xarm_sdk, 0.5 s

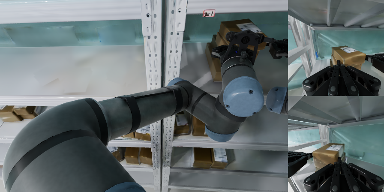R 606 -400 169, 86 48 -16, 48 -88 -1, 0. L 591 -276 167, 96 -22 -17, -22 -97 0, 0. Camera 30 -30 514, 68 8 -73, 5 -100 -6
right.set_servo_cartesian([605.6, -400.1, 168.7, -175.7, -80.7, 24.5])
right.set_gripper_position(0)
left.set_servo_cartesian([591.1, -276.0, 167.5, 179.7, -80.1, -12.7])
left.set_gripper_position(0)

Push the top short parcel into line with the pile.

right.set_servo_cartesian([602.8, -393.4, 169.5, -176.5, -81.0, 24.4])
left.set_servo_cartesian([597.1, -256.5, 168.4, 179.5, -80.1, -13.6])
left.set_gripper_position(1)
